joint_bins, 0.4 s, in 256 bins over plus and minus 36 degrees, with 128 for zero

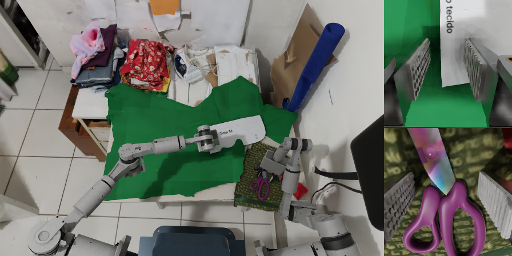R joints -72 99 115 -119 7 139 23, 362 -328 15, -7 3 -100, -43 -90 0, 55. L joints 4 109 -24 -47 -62 78 -92, 503 -65 38, 23 -11 -97, 22 -96 16, 30. Camera -44 -7 1256, 47 2 -88, 3 -100 -1

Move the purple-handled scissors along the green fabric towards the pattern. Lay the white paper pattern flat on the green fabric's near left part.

128 128 127 128 128 128 129 48 128 128 128 128 128 128 128 0
